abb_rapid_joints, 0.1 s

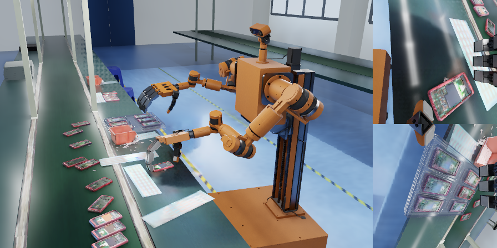R joints 74 -36 -57 -92 -49 -44 87, 459 -622 130, 1 -21 -98, -89 45 -11, 114, tips -129 -30 147, -227 -163 111, -205 -196 107, -177 -221 95. L joints -125 -105 -16 75 52 -81 117, 521 16 39, -22 15 -96, 65 76 -3, 115, tips -129 41 142, -208 171 112, -183 201 110, -152 224 100. Torso joints 468. Base. Camera 834 1685 872, -22 -91 -34, -97 23 0
T_ROB_R: MoveAbsJ [74.5,-36.0,-56.6,-91.7,-48.6,-43.8,86.7], vmax, fine, tool0;
T_ROB_R: g_MoveTo 114.0;
T_ROB_R: Set_thumb [-128.9,-29.6,147.5];
T_ROB_R: Set_index [-226.8,-162.6,110.8];
T_ROB_R: Set_middle [-204.9,-195.6,107.0];
T_ROB_R: Set_ring [-176.7,-221.4,94.7];
T_ROB_L: MoveAbsJ [-125.0,-104.7,-16.3,75.3,51.8,-80.6,117.2], vmax, fine, tool0;
T_ROB_L: g_MoveTo 114.5;
T_ROB_L: Set_thumb [-129.2,40.5,142.3];
T_ROB_L: Set_index [-207.7,170.9,111.7];
T_ROB_L: Set_middle [-182.8,201.3,109.7];
T_ROB_L: Set_ring [-152.3,224.4,99.5];
Set_torso [468.2];
Set_base [0.0,0.0,0.0];

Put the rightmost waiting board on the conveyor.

T_ROB_R: Set_thumb [-128.9,-29.9,147.3];
T_ROB_R: Set_index [-226.4,-162.3,111.2];
T_ROB_R: Set_ring [-176.0,-220.9,95.4];
T_ROB_L: MoveAbsJ [-124.8,-104.7,-16.1,74.1,52.2,-79.9,116.1], vmax, fine, tool0;
T_ROB_L: g_MoveTo 114.3;
T_ROB_L: Set_thumb [-128.4,40.9,142.3];
T_ROB_L: Set_index [-207.0,170.4,112.2];
T_ROB_L: Set_middle [-183.1,201.6,109.4];
T_ROB_L: Set_ring [-152.7,224.8,99.2];
